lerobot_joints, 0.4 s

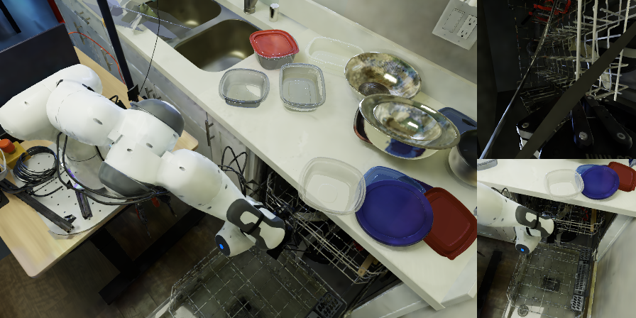R joints 3 68 22 -96 99 141 103, 385 -545 -240, 87 -16 -47, -47 5 -88, 5. Camera -112 -733 812, 42 38 -82, 67 -74 0
{"j1.pos": 2.6, "j2.pos": 67.6, "j3.pos": 21.6, "j4.pos": -95.5, "j5.pos": 99.2, "j6.pos": 141.0, "j7.pos": 103.3, "grip.pos": 6}

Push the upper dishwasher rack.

{"j1.pos": 2.6, "j2.pos": 67.8, "j3.pos": 21.4, "j4.pos": -95.3, "j5.pos": 99.0, "j6.pos": 140.8, "j7.pos": 103.7, "grip.pos": 5}
